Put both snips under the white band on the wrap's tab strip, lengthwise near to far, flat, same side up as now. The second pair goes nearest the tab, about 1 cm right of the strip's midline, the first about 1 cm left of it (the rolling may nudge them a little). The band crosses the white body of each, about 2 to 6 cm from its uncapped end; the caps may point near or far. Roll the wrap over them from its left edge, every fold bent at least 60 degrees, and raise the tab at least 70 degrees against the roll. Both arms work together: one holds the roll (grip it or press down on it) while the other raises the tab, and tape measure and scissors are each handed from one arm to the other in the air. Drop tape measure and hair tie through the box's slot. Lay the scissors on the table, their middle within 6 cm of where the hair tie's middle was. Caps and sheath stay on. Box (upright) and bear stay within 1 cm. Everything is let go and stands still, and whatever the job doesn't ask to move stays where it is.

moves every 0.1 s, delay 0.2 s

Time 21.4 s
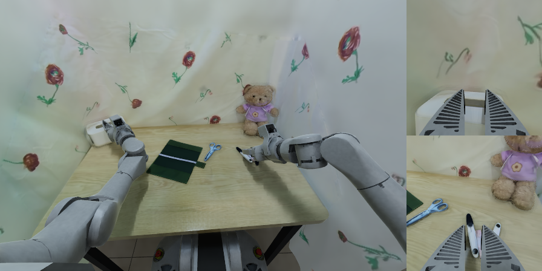C539 R548634387480567571596499529035e595591257 L373617426433504574574500567045e426583285 E500539

R495500514502501500500e498499507
R498502510e502499502
R501504506
R501505504
R501504504
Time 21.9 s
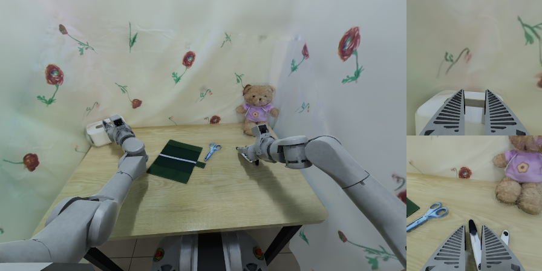C539 R544637392480566572596499527035e593592259 L373617426433504574574500567045e426583285 E500539

R501504503
R501503503
R501502503
R501502503
R501503502
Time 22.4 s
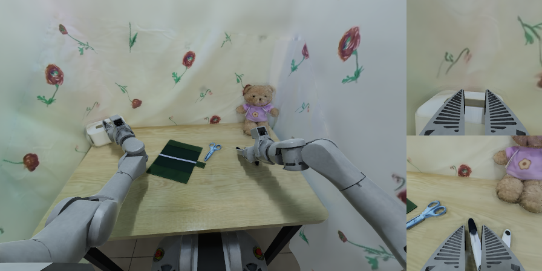C539 R543640393480566573596499527035e592592259 L373617426433504574574500567045e426583285 E500539

R501501502501500500476
R502499502501500500476
R502499501501500500491
R502499501
R502499501
